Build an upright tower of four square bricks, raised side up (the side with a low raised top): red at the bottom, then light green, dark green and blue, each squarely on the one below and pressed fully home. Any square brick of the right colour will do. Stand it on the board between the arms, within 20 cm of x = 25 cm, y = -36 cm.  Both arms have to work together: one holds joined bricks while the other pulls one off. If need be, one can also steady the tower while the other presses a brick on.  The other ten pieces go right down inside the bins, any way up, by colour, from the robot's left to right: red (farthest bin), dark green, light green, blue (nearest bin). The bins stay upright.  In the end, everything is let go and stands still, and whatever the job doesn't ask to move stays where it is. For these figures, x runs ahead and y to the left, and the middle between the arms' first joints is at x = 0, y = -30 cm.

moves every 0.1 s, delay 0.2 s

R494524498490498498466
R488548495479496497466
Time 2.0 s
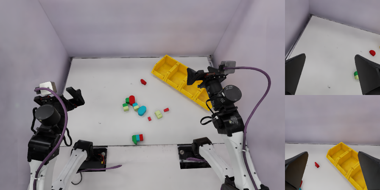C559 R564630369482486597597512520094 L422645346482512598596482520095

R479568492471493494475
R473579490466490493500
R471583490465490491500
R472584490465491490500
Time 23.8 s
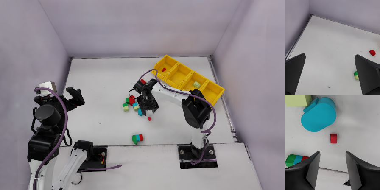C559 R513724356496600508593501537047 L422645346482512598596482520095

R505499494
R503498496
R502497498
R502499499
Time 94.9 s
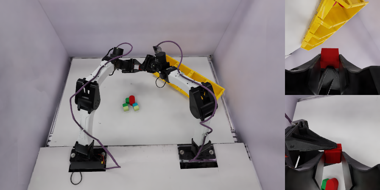C559 R502694424445543572579555528030 L500697424568564535507446584031

hold
hold
L501500499500500500522
L501500499500500500522
L501501499500500500520
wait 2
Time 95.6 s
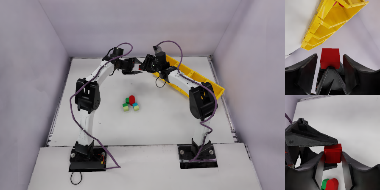C559 R502693425445543572579555528030 L501697424568564535507446584052

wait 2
R513500486498499496490 L489492494501501500500
R526498474495498492490 L480484488502502500500
R539504456492496485490 L468481476
R548506443491495480490 L458482467501501500500
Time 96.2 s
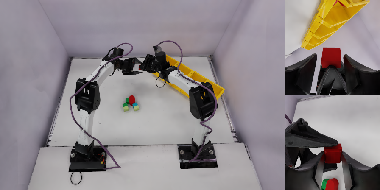C559 R503694423446545571580554527030 L500696422568564535508446584052

R549517432489492474490 L458493465
R547533427487489470490 L465500469
R547548424483486467490 L477507477499502501500
R548557423481485465490 L484510483
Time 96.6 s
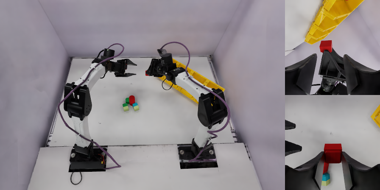C559 R517695406453561564588538528030 L487689411568563536506446584052

R547556422481483465490 L490509492
R546552421481482466490 L493507497
R541546424483481470490 L495505501
R539542429484481473490 L496505501
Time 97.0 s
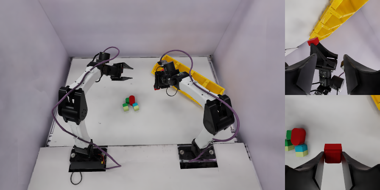C559 R529709387467582546592516536030 L485690407569564535507447584052

R532540442487484478490 L496505501
R527537453489487482490 L496505501
R519534465492490487490 L497505501
R515531473494492490490 L499505501
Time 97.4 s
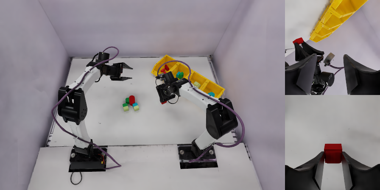C559 R536719374477591534588505547030 L484690407569564535508446584052

R511530480495494493490 L500504500
R508531485497496495490 L501504500
R508532485496497495490 L501504500
R508534484494497495490 L501504501
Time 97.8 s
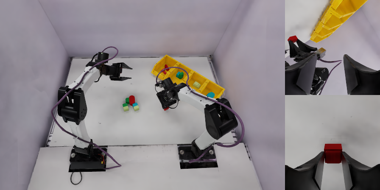C559 R539726369481594530586501551030 L484690407569564535508445583052

R507527485495497495490 L501504501
R506519487496497496490 L500504501
R506512488497498497490 L500504501
R505510488497498497490 L501504501
